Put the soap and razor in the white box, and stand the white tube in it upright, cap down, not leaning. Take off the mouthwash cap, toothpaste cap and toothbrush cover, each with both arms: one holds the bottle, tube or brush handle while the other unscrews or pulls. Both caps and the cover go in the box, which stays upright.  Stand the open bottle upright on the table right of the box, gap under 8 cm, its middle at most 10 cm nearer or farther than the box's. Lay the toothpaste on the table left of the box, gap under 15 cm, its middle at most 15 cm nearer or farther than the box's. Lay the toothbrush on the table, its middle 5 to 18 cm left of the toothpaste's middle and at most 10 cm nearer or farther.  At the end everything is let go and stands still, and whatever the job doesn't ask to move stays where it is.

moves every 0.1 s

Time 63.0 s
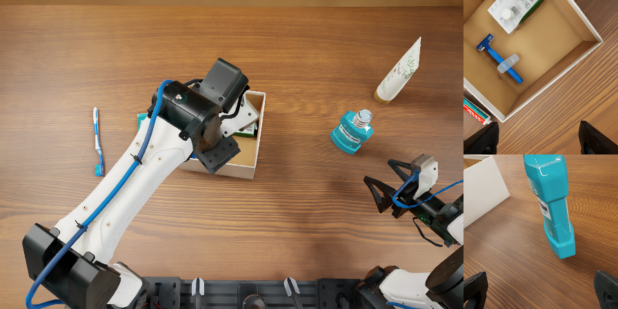C572 R581711311442533575581516556077 L489682311506598517563509423060

R511493513528495490500 L517488497502507500500
R499492509518496496500 L509492502502503500500
R492490502510496501500 L503493504
R489493497504497506500 L503492504
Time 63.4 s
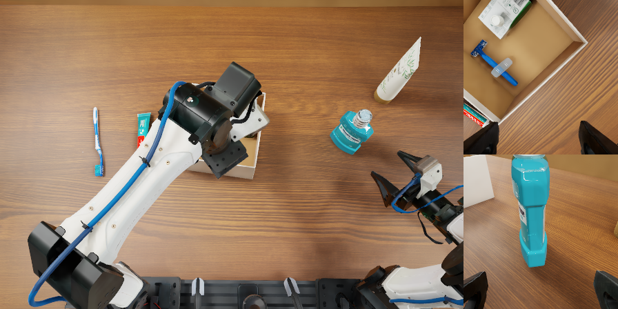C572 R585711314444526579581498558077 L491681310506598516560509421060

R490492497504497505500 L503492504
R491492497503497504500 L503492504
R491492498504497504500 L502494503
R492492499504497503500 L501497502
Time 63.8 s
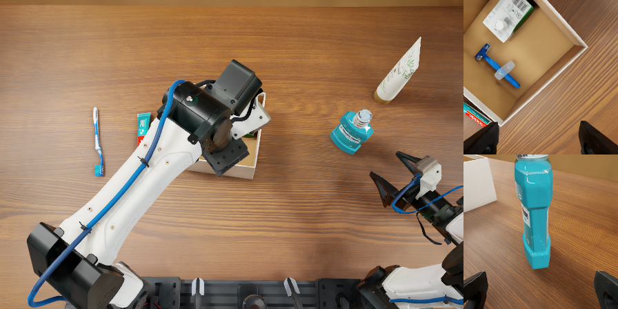C572 R584711314443524579581499559077 L492680311507598518560510421060

R493493498503498502500 L500498501
R496495499502499501500
R498496499
R500496501
